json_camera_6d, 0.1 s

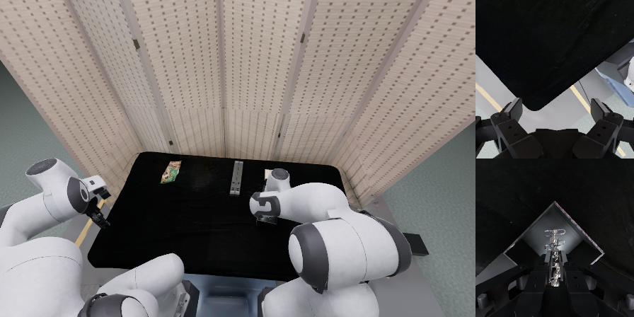R 161 275 1020, -2 66 76, -84 40 -37, 10. L -540 236 773, -3 66 75, 73 53 -43, 85. Camera 1067, 2 -65 -76
{"right": {"position": [0.161, 0.275, 1.020], "rotation": [0.539, 0.643, -0.544, -0.842, 0.396, -0.366], "gripper": 0.010}, "left": {"position": [-0.540, 0.236, 0.773], "rotation": [0.678, -0.539, 0.500, 0.734, 0.526, -0.429], "gripper": 0.085}}

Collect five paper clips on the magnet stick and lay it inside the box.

{"right": {"position": [0.163, 0.299, 1.046], "rotation": [0.535, 0.648, -0.542, -0.845, 0.394, -0.362], "gripper": 0.000}, "left": {"position": [-0.540, 0.236, 0.773], "rotation": [0.677, -0.540, 0.500, 0.735, 0.525, -0.428], "gripper": 0.085}}
